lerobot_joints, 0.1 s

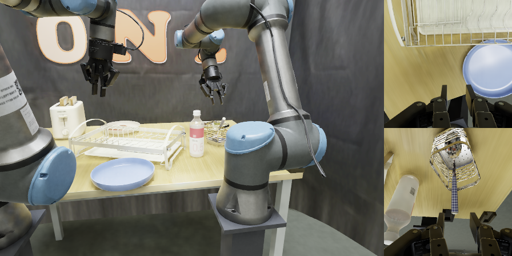R joints -83 -118 -71 -115 90 -1, 533 -375 208, -55 -7 -83, 12 -99 0, 36. L joints -109 -73 -111 -85 101 6, 325 107 290, 7 17 -98, -42 -89 -18, 27. Camera -531 -68 398, 95 -16 -28, -17 -99 0
{"right_j1.pos": -83.3, "right_j2.pos": -118.3, "right_j3.pos": -71.1, "right_j4.pos": -114.6, "right_j5.pos": 90.1, "right_j6.pos": -1.0, "right_grip.pos": 41, "left_j1.pos": -108.7, "left_j2.pos": -73.4, "left_j3.pos": -111.2, "left_j4.pos": -84.7, "left_j5.pos": 100.6, "left_j6.pos": 6.0, "left_grip.pos": 30}

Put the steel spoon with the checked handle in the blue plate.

{"right_j1.pos": -83.5, "right_j2.pos": -118.4, "right_j3.pos": -71.1, "right_j4.pos": -114.6, "right_j5.pos": 90.2, "right_j6.pos": -1.0, "right_grip.pos": 42, "left_j1.pos": -99.9, "left_j2.pos": -74.1, "left_j3.pos": -107.7, "left_j4.pos": -85.8, "left_j5.pos": 100.4, "left_j6.pos": 14.9, "left_grip.pos": 30}
